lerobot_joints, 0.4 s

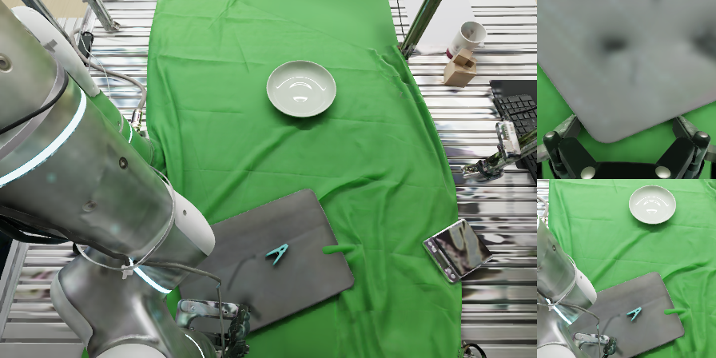R joints -46 -27 0 134 -1 71 -131, 237 -404 2, 0 0 -100, 100 -8 0, 93. Camera 363 -315 726, -1 37 -93, 100 1 -1
{"j1.pos": -46.0, "j2.pos": -27.1, "j3.pos": -0.2, "j4.pos": 133.6, "j5.pos": -0.7, "j6.pos": 70.9, "j7.pos": -131.1, "grip.pos": 100}

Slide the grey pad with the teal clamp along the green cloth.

{"j1.pos": -43.1, "j2.pos": -26.1, "j3.pos": 0.0, "j4.pos": 135.8, "j5.pos": -0.8, "j6.pos": 72.0, "j7.pos": -128.1, "grip.pos": 100}
